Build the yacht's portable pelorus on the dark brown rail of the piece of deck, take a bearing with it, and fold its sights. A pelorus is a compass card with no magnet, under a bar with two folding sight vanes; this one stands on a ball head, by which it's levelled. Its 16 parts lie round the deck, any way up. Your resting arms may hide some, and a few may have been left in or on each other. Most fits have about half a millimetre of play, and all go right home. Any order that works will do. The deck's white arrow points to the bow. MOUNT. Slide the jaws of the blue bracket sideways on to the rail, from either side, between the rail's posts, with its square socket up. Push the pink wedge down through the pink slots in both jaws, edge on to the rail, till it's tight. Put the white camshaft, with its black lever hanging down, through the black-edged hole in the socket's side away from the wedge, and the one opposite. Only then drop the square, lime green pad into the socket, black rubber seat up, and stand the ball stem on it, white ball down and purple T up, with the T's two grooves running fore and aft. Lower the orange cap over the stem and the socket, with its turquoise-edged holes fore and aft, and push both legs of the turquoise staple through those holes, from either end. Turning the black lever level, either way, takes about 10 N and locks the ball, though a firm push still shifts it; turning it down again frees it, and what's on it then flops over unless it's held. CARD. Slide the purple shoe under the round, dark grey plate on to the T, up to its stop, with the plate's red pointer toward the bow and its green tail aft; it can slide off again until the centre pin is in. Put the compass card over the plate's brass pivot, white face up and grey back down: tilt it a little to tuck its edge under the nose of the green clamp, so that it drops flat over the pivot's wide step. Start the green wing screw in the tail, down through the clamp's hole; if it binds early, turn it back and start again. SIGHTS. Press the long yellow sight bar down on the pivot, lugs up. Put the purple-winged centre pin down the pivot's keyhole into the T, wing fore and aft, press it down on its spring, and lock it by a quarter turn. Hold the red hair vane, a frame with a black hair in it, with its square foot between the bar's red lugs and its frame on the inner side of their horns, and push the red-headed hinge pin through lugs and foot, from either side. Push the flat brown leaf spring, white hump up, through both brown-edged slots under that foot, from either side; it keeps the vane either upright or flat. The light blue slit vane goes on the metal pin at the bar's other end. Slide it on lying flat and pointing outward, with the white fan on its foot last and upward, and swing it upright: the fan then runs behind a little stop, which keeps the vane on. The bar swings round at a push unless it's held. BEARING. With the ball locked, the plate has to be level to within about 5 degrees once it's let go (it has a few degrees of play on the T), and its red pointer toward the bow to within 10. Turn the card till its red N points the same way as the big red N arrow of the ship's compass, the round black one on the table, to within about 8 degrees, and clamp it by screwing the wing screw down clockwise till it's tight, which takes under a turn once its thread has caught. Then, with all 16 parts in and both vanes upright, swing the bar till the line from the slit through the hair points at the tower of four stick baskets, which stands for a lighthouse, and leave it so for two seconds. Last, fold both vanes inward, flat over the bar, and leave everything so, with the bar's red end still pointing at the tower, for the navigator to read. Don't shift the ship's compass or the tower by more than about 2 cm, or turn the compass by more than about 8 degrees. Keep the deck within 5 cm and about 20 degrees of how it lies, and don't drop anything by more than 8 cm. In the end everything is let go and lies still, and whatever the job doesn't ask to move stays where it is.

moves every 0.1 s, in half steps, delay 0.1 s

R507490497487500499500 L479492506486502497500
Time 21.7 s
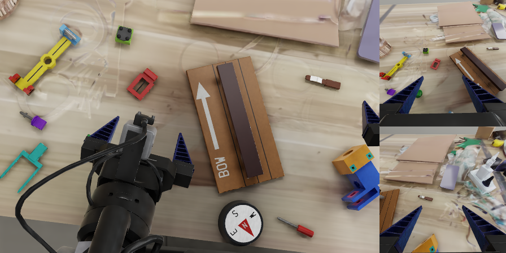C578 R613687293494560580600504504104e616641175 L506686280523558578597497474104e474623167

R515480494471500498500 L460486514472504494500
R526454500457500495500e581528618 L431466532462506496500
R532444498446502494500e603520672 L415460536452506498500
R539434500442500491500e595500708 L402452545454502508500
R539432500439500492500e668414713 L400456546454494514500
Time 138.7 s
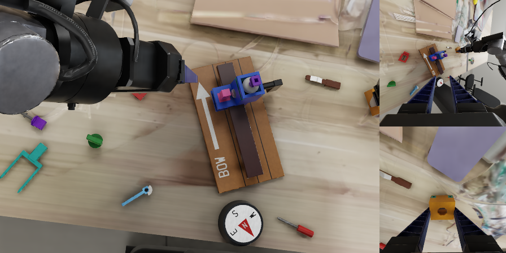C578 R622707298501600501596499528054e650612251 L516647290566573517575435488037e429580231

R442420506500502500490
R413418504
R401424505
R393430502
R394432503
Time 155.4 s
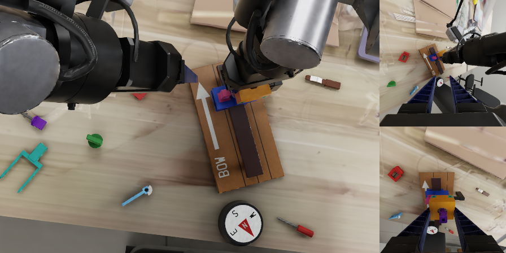C578 R548686298501600500597499526054e602598274 L516647290566573517575435488037e429580231

R503504501
R503504501
R503504501
R503504501
R502504499500498500514
R502504499500498500512
R503504501500500500510
R502504499
hold
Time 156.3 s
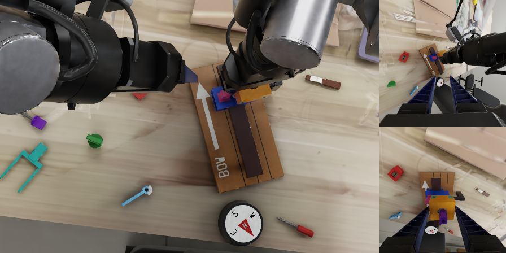C578 R548686298501600500596499526064e602598274 L516647290566573517575435488037e429580231

hold
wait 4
R501478502 L483514496494482500500
R501458502 L468528491486464501500
R498428501501498502500 L451546481477446501500
R499412496499496503500 L440556479472432500500
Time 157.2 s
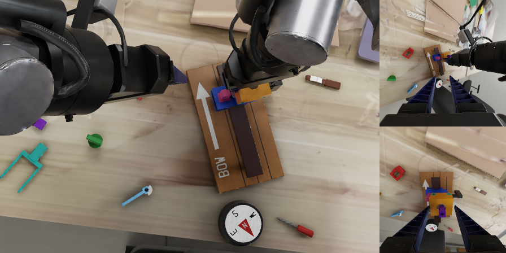C578 R549681297502600500597499526064e605596274 L511651289561575524576436507037e429578226

R519420473492470523500 L437560476470426499500
R538440448482446542500 L438560475470428501500
R547460445482448542500 L438560475470428501500
R534466450484454536500 L438558475470428499500
R526474462490466528500e559522476 L438560473470428499500
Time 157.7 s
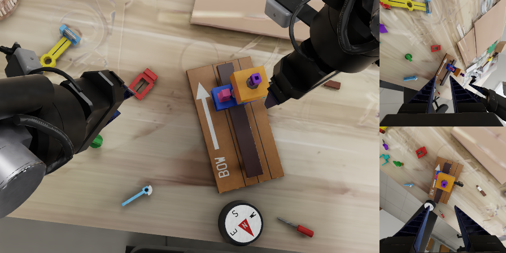C578 R556666288479597485579526555064e624592273 L494666284539584537550447568037e428582212

R520480475491476521500e540522482 L438560475470428501500
R507488486496488510500 L441558476470428501500
R502494499 L440558479470428501500
L436560480470426501500e515566488
L436560480472426500500e515566494
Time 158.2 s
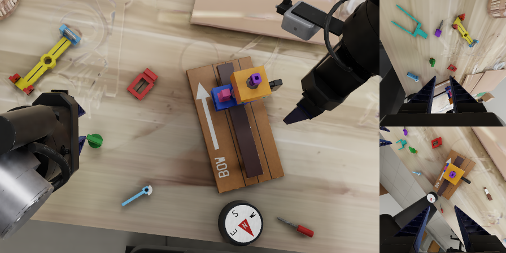C578 R559663283471593477567537564064e632595270 L477682278514594530491471595037e430594206

L438560479472426500500
L435560478470426501500
L444552483473436502500
L452544487477446501500
L466534490483460500500e514536509
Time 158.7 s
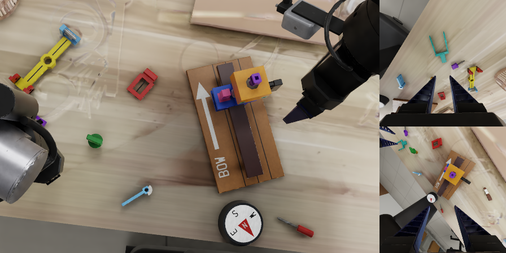C578 R559662283470593477567537564064e632595270 L462696273500600510435493575037e433607207

L472526490487470501500e512530504
L488514496496484500500
L496504500
hold
hold
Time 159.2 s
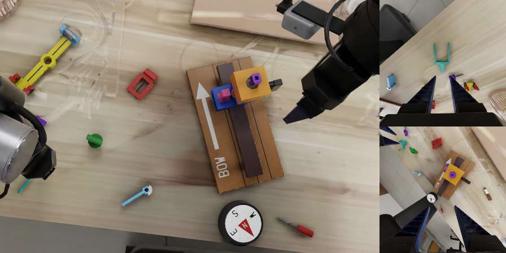C578 R559662283470593477567537565064e632595270 L458700272499600503422498563037e435612209

L499516498498498501491
L499530498496498500491
L502522499496498500494
L501518502
L500522500
L501524497
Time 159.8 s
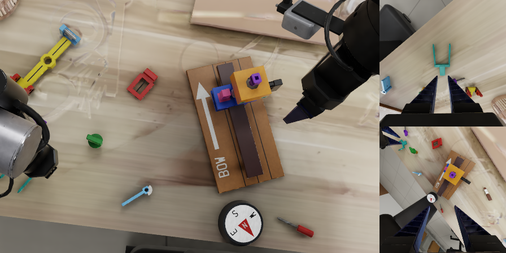C578 R559662283470593477567537565064e632595270 L457705272499600501422499562028e436615210

L502518499498500501500
L500512500
L500510500
L499512498
L500512500
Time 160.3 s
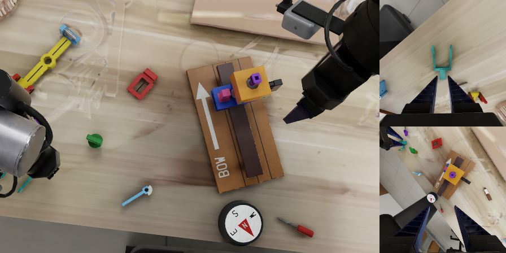C578 R559662283470593477567537565064e632595270 L457709271498600500421499562028e437617211

L500508500
L501506502
L501508502
L500506500499500498472
L502502499499500498472
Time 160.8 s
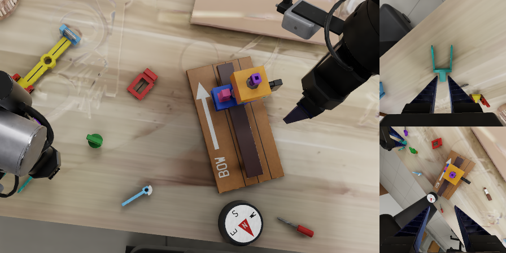C578 R559662283470593477567537565064e632595270 L457711271498600499421499562022e438618211

L501500502500500500485
L501500502500500500486
L500500500500500500486
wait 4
R521490505499510509500 L500480500
R543480511498520518500 L502458499
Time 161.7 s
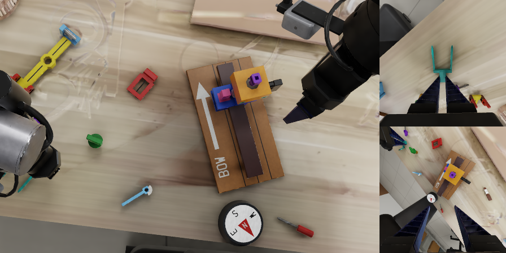C578 R560662283469592477567538564064e635595268 L458710271499600499421500562015e438617212

R572470519499534530500 L533434502503522501490
R583460521498540539500 L566424499500542500490
R585462520498540533500 L592422498500556500490
R569468518498534529500 L599426500502564499490
R550476512500524522500 L611440499501570497490
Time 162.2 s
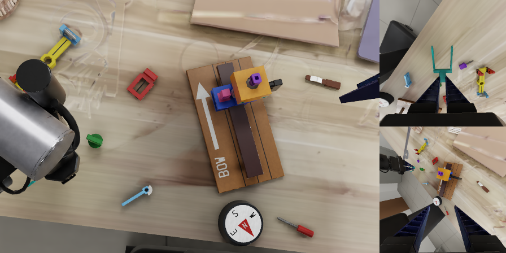C578 R578653288440580490570558542064e659594251 L471694270498600499443500582015e435612217

R541484512500520515500e531508449 L616450499502572499490
R517492506499510509500e513510473 L623470496502576499490
R506500500 L626486497501578497490
L628494497501578497490e561532611
L626496497502578499490e574522617
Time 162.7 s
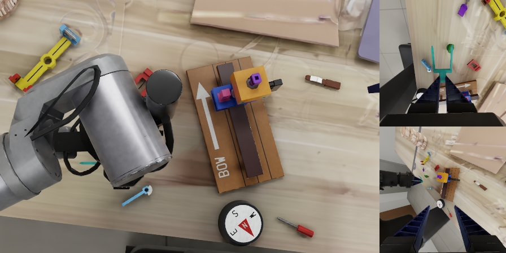C578 R584650290432574497568564534064e665594241 L501686269499600500506500600015e443619238

L621498497500578500490
L622500499500578500490
L622500499502576499490
L622500499502576499490e615484594
L620500498501576502490e620466590
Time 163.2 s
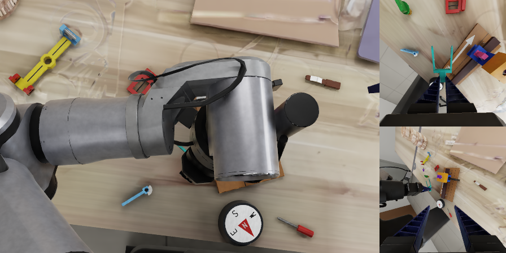C578 R584650290432574497568564534064e665594241 L533686267501600500570500572015e467625262

L619498502503576501490
L590504510502558499490
L560508521503540501490
L525512525501518502490e526460528
L506510521e503458525
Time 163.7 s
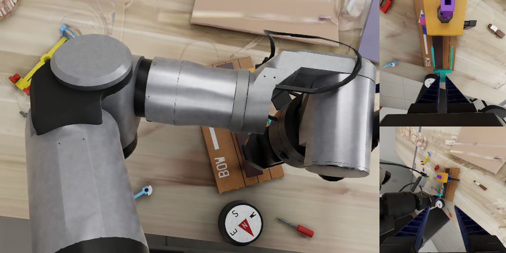C578 R584650290432574497568564534064e665594241 L556686269501600500596499527015e490620275

L491506521
L498502505
hold
hold
L497498503
L493498505503502501490
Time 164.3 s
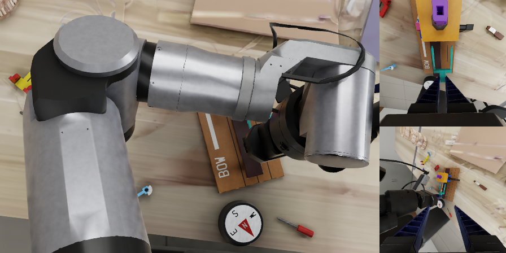C578 R584650290432574497568564534064e665594241 L555688271500600500596500526015e490615278

L494498507
L497498508e498478512
L498498507e498478512
L500500504
L500502500
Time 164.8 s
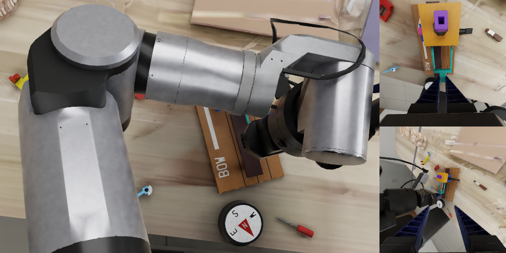C578 R584650290432574497568564534064e665594241 L555687273500600501597500525015e490612280

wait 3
L499500503
hold
L498500505
L498500507
L498498507e498484507
L500498504e498482507
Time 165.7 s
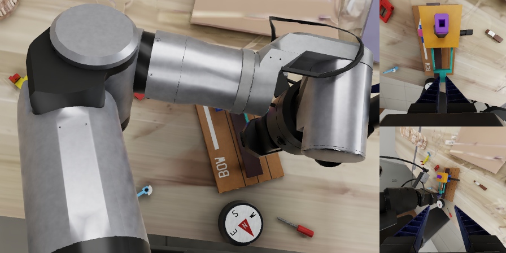C578 R584650290432574497568564534064e665594241 L554687273500600501597500525015e490612280

L496500506
L496500506
L497500508
L498500512
L497500514
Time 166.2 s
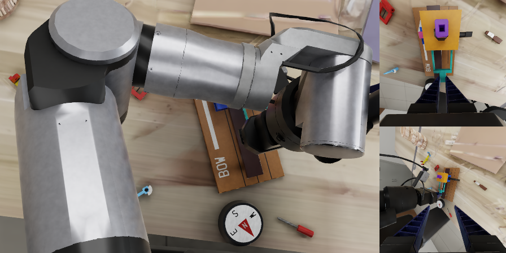C578 R584650290432574497568564534064e665594241 L554687275500600501597500525015e489609281

L497500510
L497500510
L496500510
L496500512
L496500512
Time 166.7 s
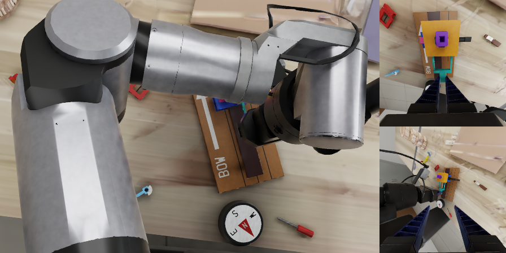C578 R584650290432574497568564534064e665594241 L553687277500600501597500525016e489609281

L497500510
L496500510
L496498510
L496498512
L496500512
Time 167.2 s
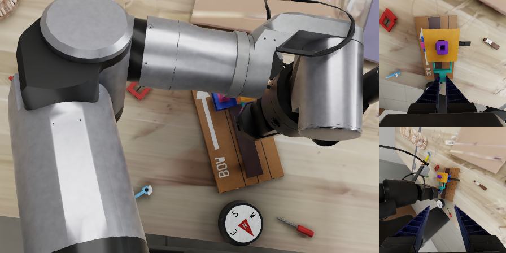C578 R584650290432574497568564534064e665594241 L553687280500600501597500525016e488608281

L497500510
L497498510
L496498512
L496500512
L496500512
